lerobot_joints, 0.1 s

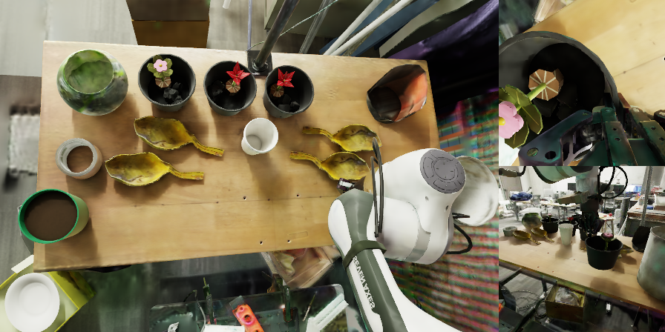R joints -5 1 -15 -128 -11 129 12, 484 -204 136, -6 -14 -99, 41 90 -15, 5. Camera 444 211 842, 16 -21 -97, -2 -98 21
{"j1.pos": -4.7, "j2.pos": 1.2, "j3.pos": -15.0, "j4.pos": -128.4, "j5.pos": -11.5, "j6.pos": 129.2, "j7.pos": 12.0, "grip.pos": 5}

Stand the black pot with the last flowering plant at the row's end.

{"j1.pos": -4.2, "j2.pos": 3.2, "j3.pos": -13.9, "j4.pos": -121.1, "j5.pos": -11.0, "j6.pos": 125.1, "j7.pos": 1.5, "grip.pos": 0}
